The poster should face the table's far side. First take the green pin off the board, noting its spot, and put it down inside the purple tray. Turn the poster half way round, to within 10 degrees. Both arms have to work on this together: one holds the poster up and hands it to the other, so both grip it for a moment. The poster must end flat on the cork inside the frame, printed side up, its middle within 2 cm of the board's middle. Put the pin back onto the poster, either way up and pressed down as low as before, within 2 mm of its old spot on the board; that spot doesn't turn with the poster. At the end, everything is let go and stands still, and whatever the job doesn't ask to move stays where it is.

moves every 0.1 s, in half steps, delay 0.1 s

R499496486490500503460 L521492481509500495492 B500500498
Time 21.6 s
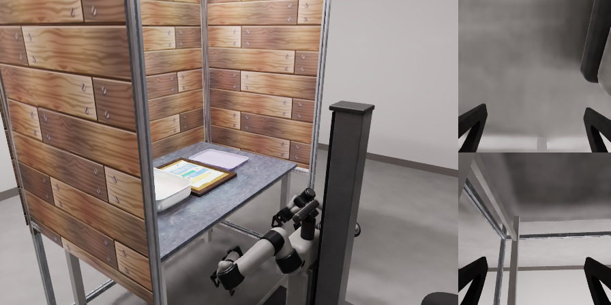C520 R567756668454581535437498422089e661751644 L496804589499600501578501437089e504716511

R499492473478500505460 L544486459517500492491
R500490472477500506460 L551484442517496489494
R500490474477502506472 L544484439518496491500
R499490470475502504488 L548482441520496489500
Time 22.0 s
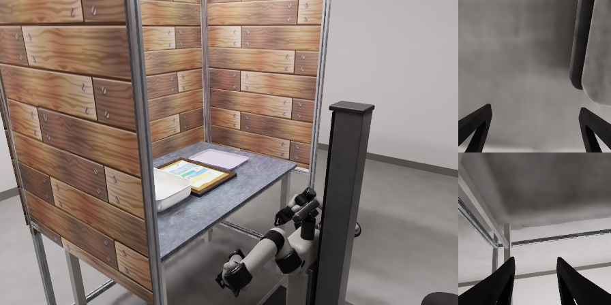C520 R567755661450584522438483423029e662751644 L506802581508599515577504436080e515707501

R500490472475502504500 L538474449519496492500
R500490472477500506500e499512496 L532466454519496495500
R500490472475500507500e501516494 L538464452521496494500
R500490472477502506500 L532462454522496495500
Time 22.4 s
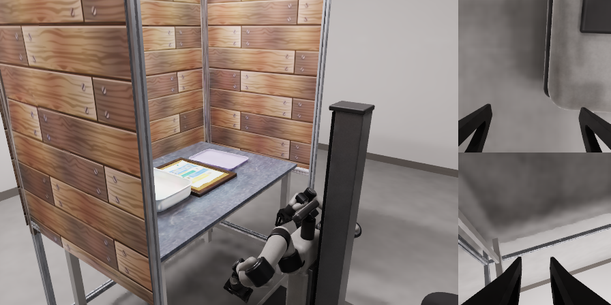C520 R566752656447585508439469427026e662751643 L515798572515595527578505438080e531696493

R499490467475502504500 L526454456523496494500
R498492466474500506500 L527448457524498491500
R499494470477500506500 L519454459518496493500e623504478
R502492470475500504500 L516454459517494492500e620520480
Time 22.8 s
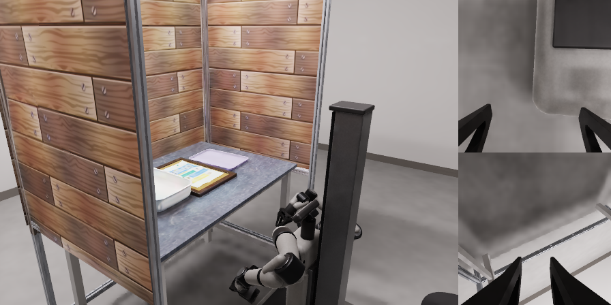C520 R566749649443582492441453434026e663753641 L523789563522588543579510440080e558690488

R503490469474500506500 L515436470523498494500
R503490472475500507500 L510438471522496495500
R506484469474500506500 L510440471521494491500
R510478464471500505500e502522480 L513434474522496490500
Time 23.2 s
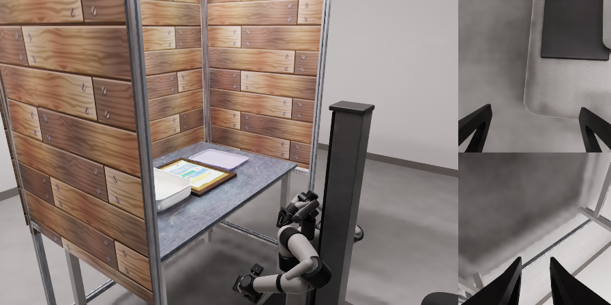C520 R566747643440577479444441442026e664755639 L527778558526579555580514442080e575691487

R511480468477502506500e502526480 L510438477519498492500e562516507
R519466467475502507500 L509424482522496490500e556516509
R529450459468500508500 L507402489531496488500
R535444457463500509500 L501394492533496487500
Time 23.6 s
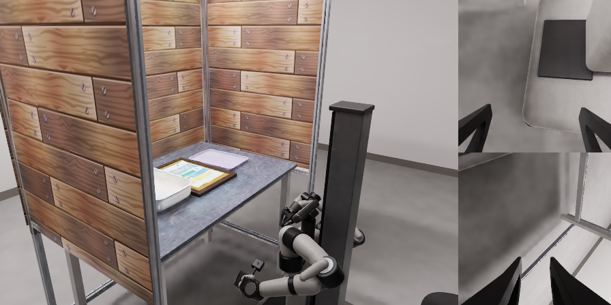C520 R569740635437568463448427455026e665758634 L529763554532566568582516446080e586693489

R537446460462502507500 L499396496532498485500
R535442464462502507500e500532462 L500394500532498485500
R532440469462502507500e491536469 L503394500532498485500
R522422477478500508500 L504396499527498486500
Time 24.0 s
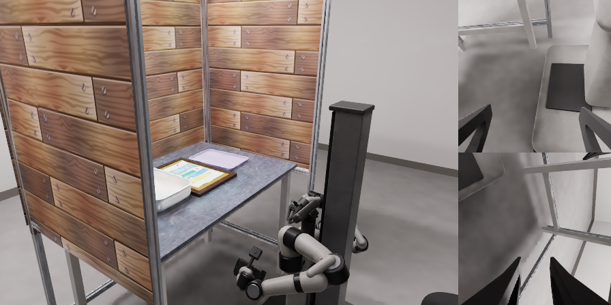C520 R576727626434552446452415478026e666761628 L529741554537545582585520451080e591692492

R517406483493502503500 L502396499526498487500
R509390492 L504394502515500493500e537548486
R503388497e462454597 L504394502e531602455
R499386498e456442602 L508388504
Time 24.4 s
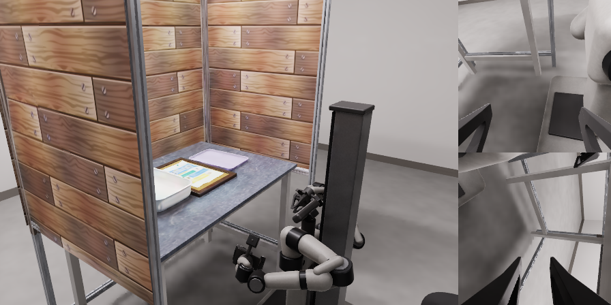C520 R579708624432547444453413485026e663758635 L528720553538531587588518456080e596696491

R500384497 L508388504504504505500
R500384497 L504392502
R499386496 L505396503
R499386496 L505398503e454496475
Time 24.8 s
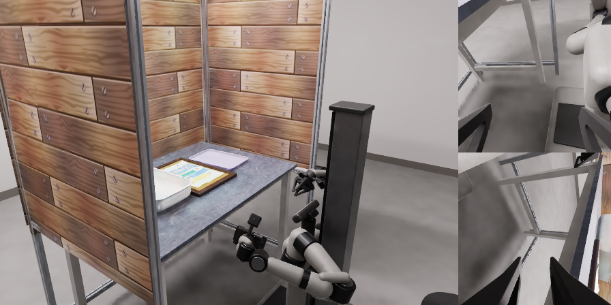C520 R579685624432546443453413485026e655743652 L528697554537530588588521456080e594705484

R497386497 L504398502e446494474
R494388499 L505394503
R494390499 L505394506
R496390498 L501398504
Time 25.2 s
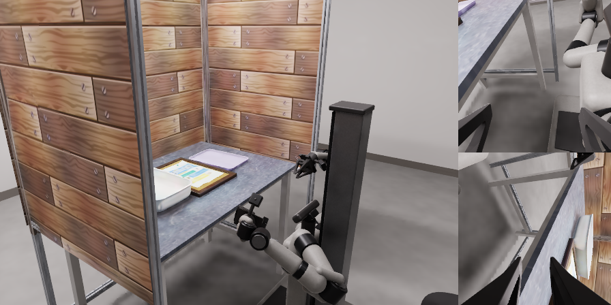C520 R580661623432546443454412485026e648723660 L529675553537530588587522456080e585702481

R497388497 L498400504
R497434497 L499444506e453482496
R497482497 L501488504e473500496
R498504504 L501506504
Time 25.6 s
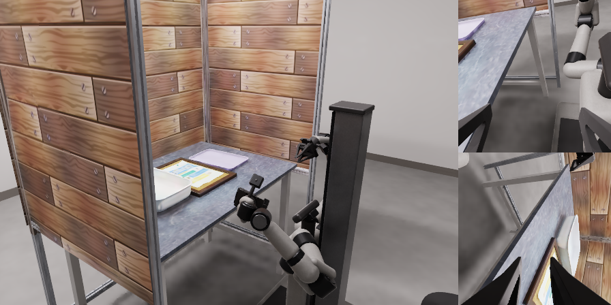C520 R580644622432546443454413484026e641707660 L528659554538529588587521455080e577696480

R498502507 L504500502
R498502507
R499502506
R499502506
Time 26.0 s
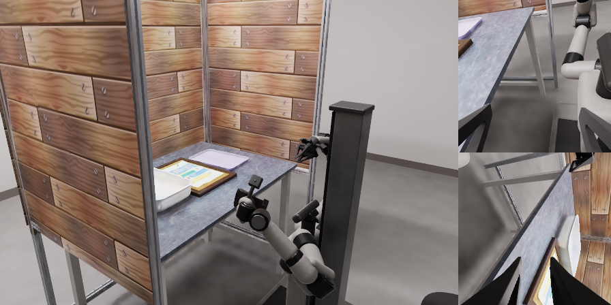C520 R579644622432547443454413483026e641707660 L529659554539529587587520455080e576696480

R500502503
hold
hold
R478482518503502495500 L495480504499502498500
R457466532508506491500 L489458509497504497500
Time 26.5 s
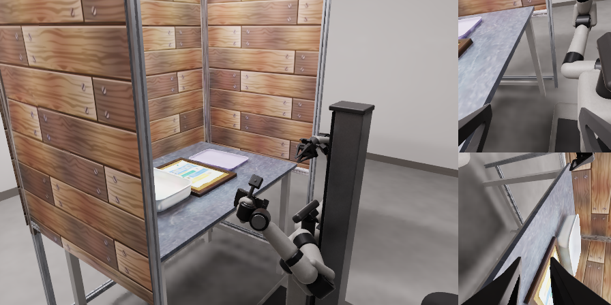C520 R578644624432547444453413485026e642706660 L529658554539530587587520455080e575695480

R456454522514504489500 L486446511496506495500
R473446501522502495500 L483452514495506494500
R468436508522502495500 L490440513497508497500
R461436516518502491500 L493432511499506498500
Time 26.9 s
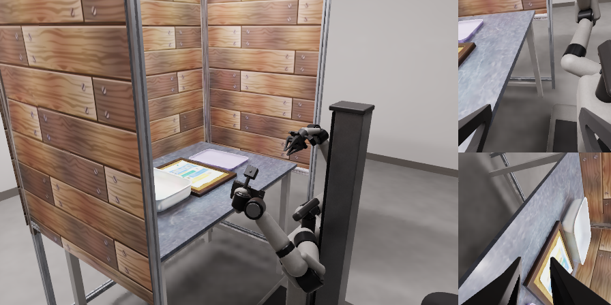C520 R567638634434555449444418484026e643690656 L526650556541531586587517453080e566689481

R458438518520506489500e522344418 L487442513496508495500e475430504
R458434515521506488500e507336413 L484444515495508494500e481420505
R456430525518508488500e484356441 L475442517495508494500
R446442535511510488500e467380475 L469444519495510494500
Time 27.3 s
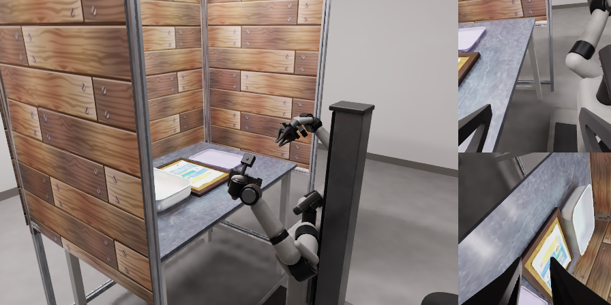C520 R558629639435563458439423478026e645665641 L523639559543531585586515451080e561679482

R467464532506502485500e483406498 L482464512495508497500e494426499
R470462527507500484500e483408498 L482468512496508498500e497426500
R463450527510504490500e471400493 L471464515496508495500
R471460521507500487500e480408498 L476470509497506497500
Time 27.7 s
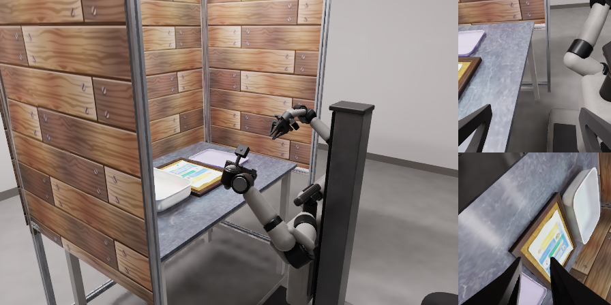C520 R550622645437569465434428478026e640650638 L518633563547532582584512447080e558668484

R488474510504496489500e497426505 L490480503e508442494
R480464516507498487500e486418501 L483478511497504497500e500436497
R464450532510502487500e463406496 L470466517499504496500
R469458522508502488500e472412500 L473476514499504496500
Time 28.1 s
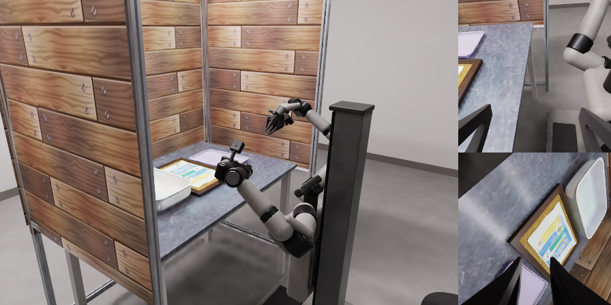C520 R544617650441575470429434477026e636636637 L514630566550533580583509445080e556656484

R477450519510504490500e477410490 L471478521499504496500
R490458513506500488500e491416495 L480482513
R487450518510506490500e484410487 L474480518497504497500
R493460516506500488500e491418495 L482484512
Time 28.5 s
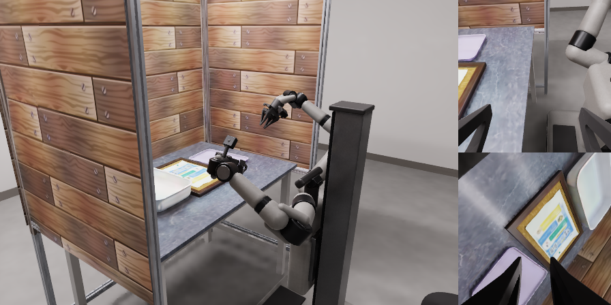C520 R541611653443578475425438476026e632625636 L510628569552532579582508443080e554647485

R495470507504498489500e497432500 L489486506
R509464505503500488500e508430491 L478484515
R516454507505508491500 L461476521500502497500
R514454502504500489500 L471482515
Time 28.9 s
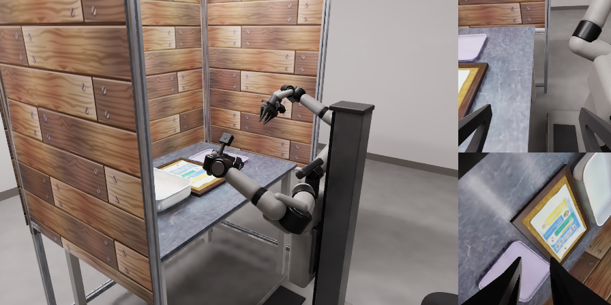C520 R541607656448583478420444477026e631614634 L506626571553533578581507442080e552637486

R519456492505500491500 L469484519498504494500
R517470499503498488500 L480484513
R524460498503500488500 L472480520499502498500
R534456491505504491500 L463478524496504495500
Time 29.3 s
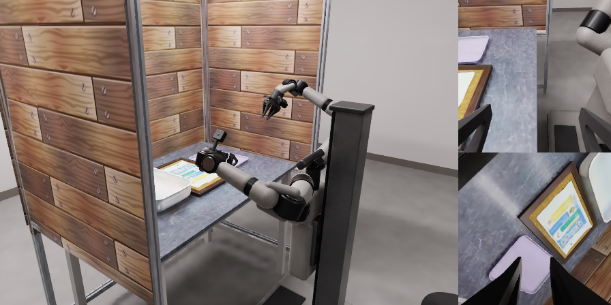C520 R545602656454587481416450477026e634602631 L500624575555533577580504440080e547626488

R526460494502500490500 L475482520
R527458489503496490500 L471484521
R535462495504502492500 L463478524497504497500
R526464494502500490500 L471482518
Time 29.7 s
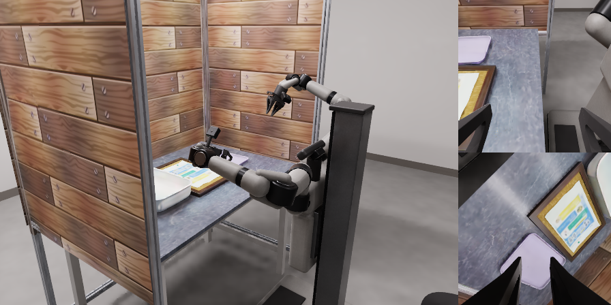C520 R550598656458589484413455479026e638593627 L495622579558533575579502438080e541617490

R526456487505498491500 L472482520499504496500
R535458492503500488500 L482484512
R541456493507504492500 L491490508
R527460492502500490500 L499494498
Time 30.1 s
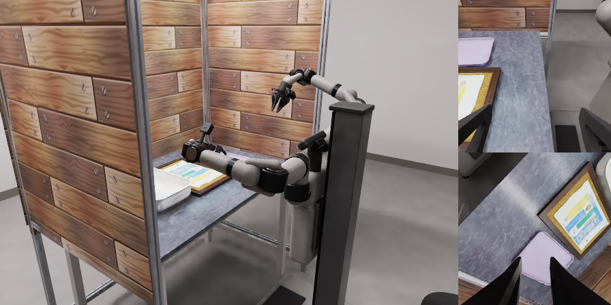C520 R557593655462592487410460480026e641581620 L490620583560533573578500437080e535606493

R528460493503500488500 L500492497
R535462495505504491500 L498490494
R526462494502500490500 L496490495
R528458490502498490500
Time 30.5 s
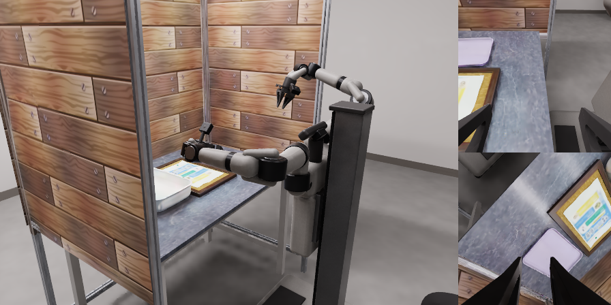C520 R562589655467594489408465481026e643572615 L490619583560532573577500437080e534598493

R536462494504502492500 L502504499
R527464496502502490500 L502506499
R527460491502500490500 L502504499
R536460494503502487500 L502506499
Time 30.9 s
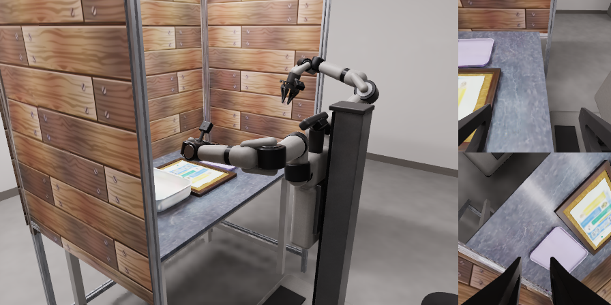C520 R568584654472596491406471481026e644562609 L490618583560532573578500437080e533589493

R542456495508506491500 L503506500
R526460494502502490500 L503508500
R527464496500500490500 L504506502
R536462494500502487500e486430463 L503508500
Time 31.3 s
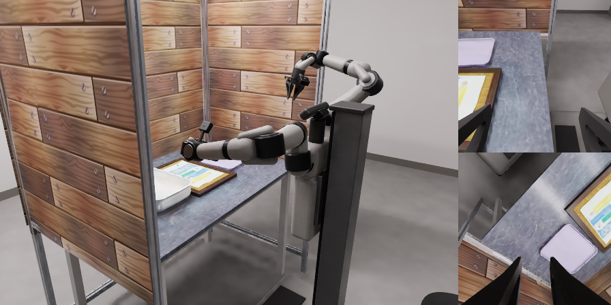C520 R574579653478597494404477483026e643551602 L490618582559533574578500437080e532581494

R542458495507506489500 L503508500
R526462494502502490500 L503508500
R526462494500500490500 L500508500
R536462494500502490500 L500508500
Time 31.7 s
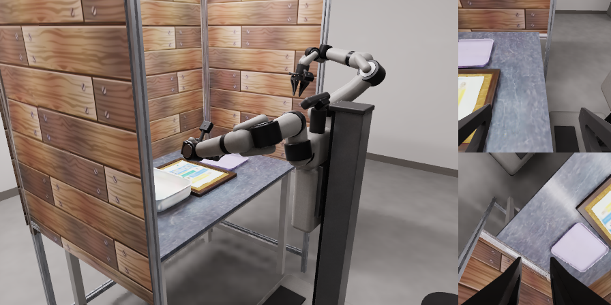C520 R580574652484599496403484484026e641540595 L490618583560532573578500437080e529573495

R545456495503506487500e480436459 L502508499
R542456495507506489500 L502506499
R525464493502500493500 L502506499
R509474495 L503508500
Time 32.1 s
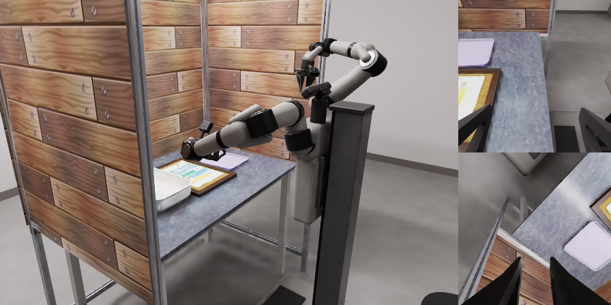C520 R588569652491600498401491487026e638531590 L490618583560532573578500437080e525565496

R515478496499500496500 L503510500
R526478497501502492500 L502514499
R526472494502502493500 L503510497
R515474496
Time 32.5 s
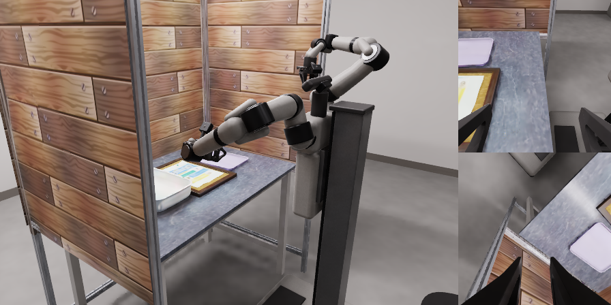C520 R592566651496600499401496488026e640525589 L490619583560532573578500437080e522561498

R512480496502502499500
R513484497502502496500 L500508500
R513484497 L502510499
R510484497500502497500
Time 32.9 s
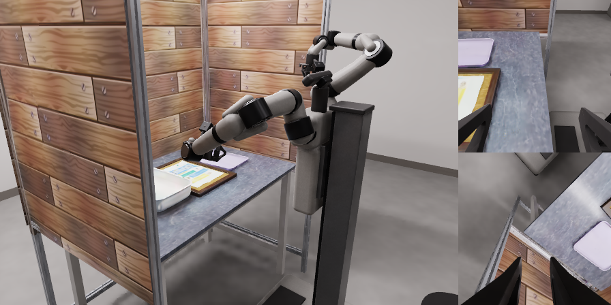C520 R594563651497600500401497488026e641522588 L490619583560532573578500437080e521558498

R510488497
R510488497500502497500
R510488497
R507486497502502499500
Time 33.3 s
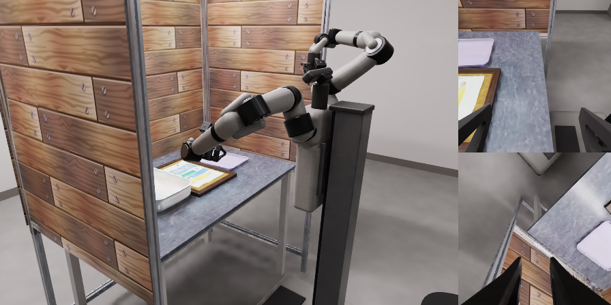C520 R596562651499600500401499489026e641520587 L490619583560532573578500437080e519557499

R506490498
R503494497
hold
hold
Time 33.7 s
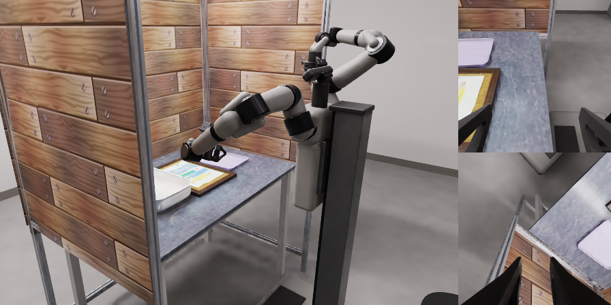C520 R597561650499600501401499489026e642519586 L490619582560532573578500437080e519556499

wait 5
B505500500
B510501500
B514501500
B518501500
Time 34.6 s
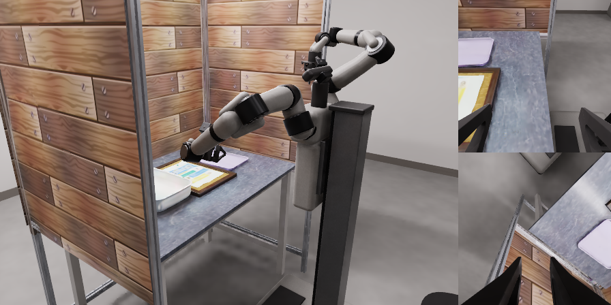C520 R596561651499600501401499489026e641519587 L489620583560532573578500437080e517556500

B518502500
B519502500
B519502500
B519502500
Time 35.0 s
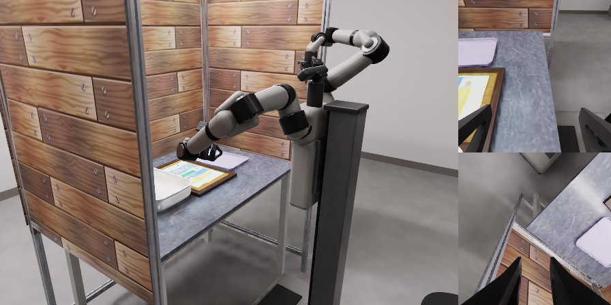C520 R592561654499600501401499489026e637519590 L485620586560532573578500437080e514556503

B519503500
B519503500
B519503500
B519503500
